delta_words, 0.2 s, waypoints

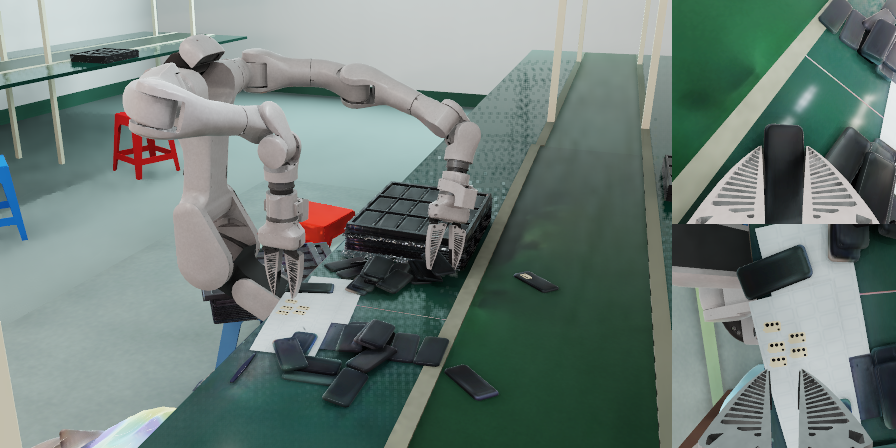R -118 733 1563, 0 100 0, 91 0 -42, 37. L 267 749 1746, -17 92 -36, -94 -26 -23, 52. Camera 799, 0 34 94, 100 0 0

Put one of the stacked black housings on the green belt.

R right 0 tipaway 0 open 1 L right 9 up 6 near 3 ccw 3 tipright 1 close 5
